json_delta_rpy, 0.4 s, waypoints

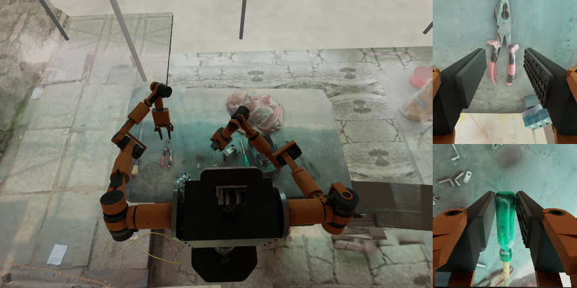R 426 45 147, 15 27 -95, 72 62 29, 21. L 520 327 105, -35 1 -94, 0 -100 -1, 39. Camera -156 39 1322, 46 0 -89, -3 -100 -1

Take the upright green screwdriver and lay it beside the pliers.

{"right": {"position": {"x": -62.2, "y": 25.5, "z": -8.1}, "rotation": {"roll": -1.6, "pitch": -4.9, "yaw": 25.5}, "grip": 0.00}, "left": {"position": {"x": -1.1, "y": 0.6, "z": -1.2}, "rotation": {"roll": 0.0, "pitch": 0.0, "yaw": 0.5}, "grip": 0.55}}
